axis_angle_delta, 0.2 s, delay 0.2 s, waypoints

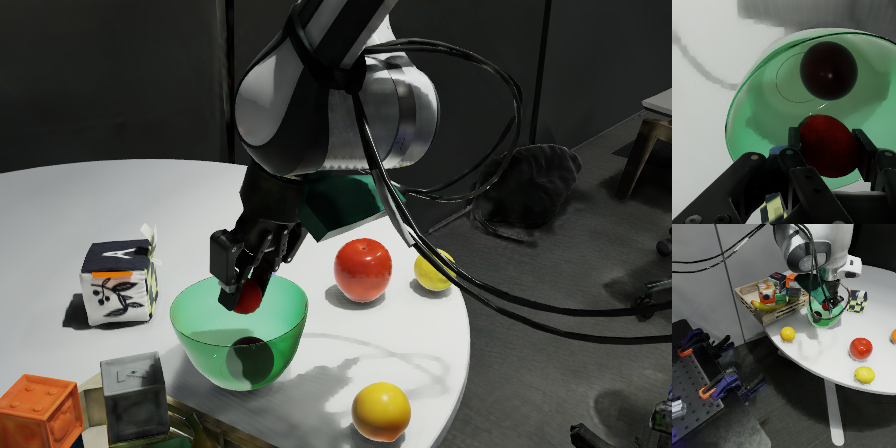R 653 -85 99, 31 11 -95, 16 97 16, 42. Camera 197 559 576, 42 -79 -45, -88 -47 0

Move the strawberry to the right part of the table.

position: 0.3 -3.7 4.2; rotation: 0.93 -0.36 0.09 0.4; gripper: 0.2
